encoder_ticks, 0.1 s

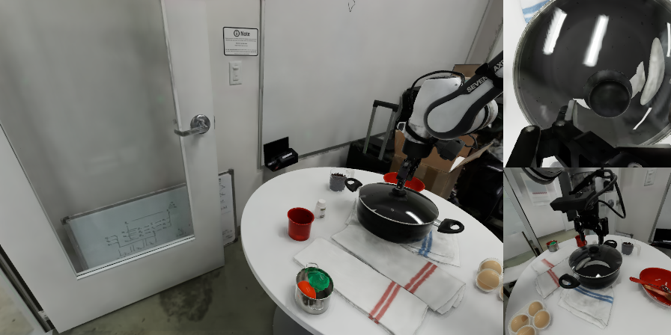R joints -11 40 2 -112 -3 153 -17, 601 -94 183, -1 0 -100, -14 99 0, 83. Camera 331 716 615, 72 -51 -47, -58 -82 1
1920,2506,2074,773,2018,3787,1857,83

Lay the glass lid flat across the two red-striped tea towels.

1920,2556,2070,804,2014,3808,1853,83
